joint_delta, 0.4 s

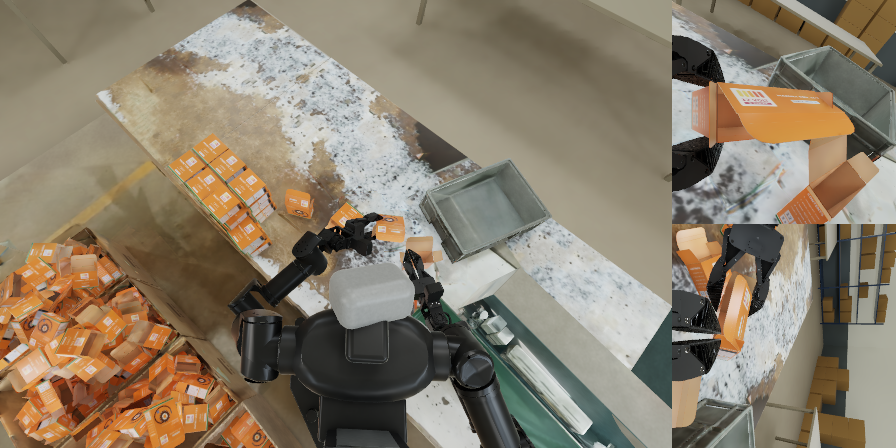R joints 56 -25 1 -150 -11 9 -6, 331 -177 242, 94 24 -24, 25 -97 4, 3. L joints -20 25 -45 -105 -32 11 -38, 470 -91 152, 44 -75 -50, -70 6 -71, 46. Camera -9 51 1334, 37 2 -93, 4 -100 -1

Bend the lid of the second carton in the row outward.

R407482531507520594501499 L562388529399489810447497
